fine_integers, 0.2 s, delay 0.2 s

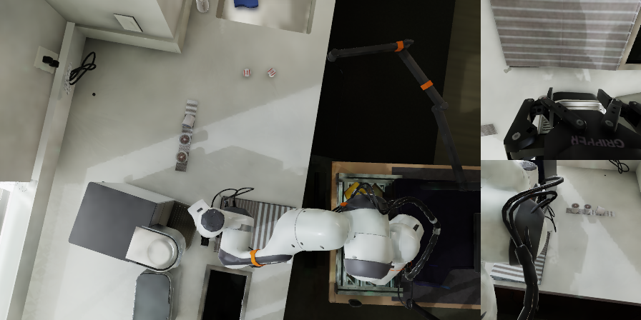R 634 -21 63, 14 18 -97, 12 97 20, 88. Camera 508 -186 1429, 0 -8 -100, -100 -4 0
63372,-2131,6266,1988,29961,2945,8840

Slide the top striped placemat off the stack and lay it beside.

63872,-526,5987,2068,29934,3441,8840
